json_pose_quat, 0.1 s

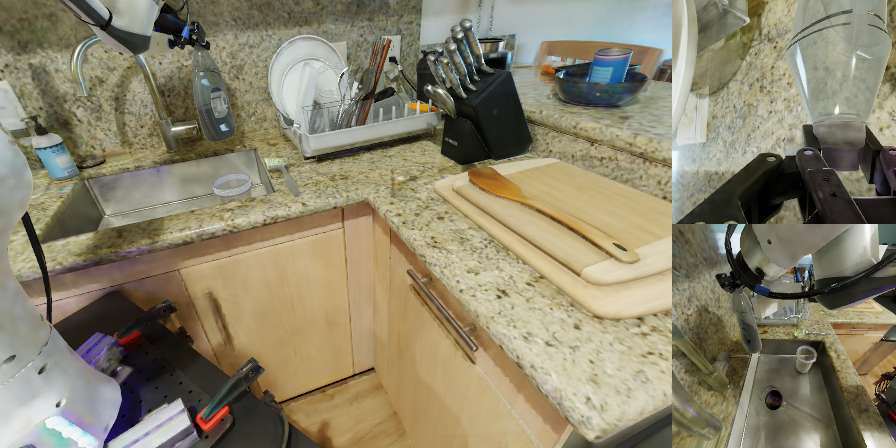R 689 485 459, 83 19 -53, -22 98 0, 31. Camera 44 -436 522, 66 51 -55, 57 -82 -7
{"arm": {"position": [0.689, 0.485, 0.459], "rotation": [0.481, -0.096, 0.870, 0.054], "gripper": 0.031}}

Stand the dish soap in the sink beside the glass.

{"arm": {"position": [0.684, 0.474, 0.461], "rotation": [0.480, -0.095, 0.870, 0.054], "gripper": 0.000}}
